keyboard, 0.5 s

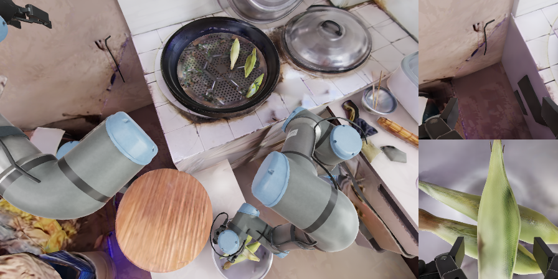R 146 1112 -116, 26 95 -16, 53 0 85, 75. L -543 473 569, -4 87 50, 100 2 4, 88. Camera 1221, 0 93 37, 100 0 0

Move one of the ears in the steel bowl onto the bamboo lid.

R> d1 f3 x44
